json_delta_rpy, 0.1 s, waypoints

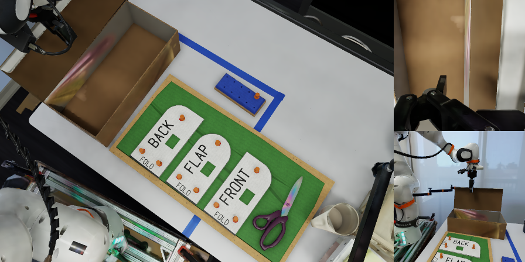R 392 263 290, 2 10 -99, 14 98 10, 89. Camera 142 -297 1051, 22 17 -96, 45 -89 -5

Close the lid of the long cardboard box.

{"arm": {"position": {"x": -26.5, "y": -80.6, "z": -10.0}, "rotation": {"roll": 2.2, "pitch": 0.0, "yaw": 0.7}}}
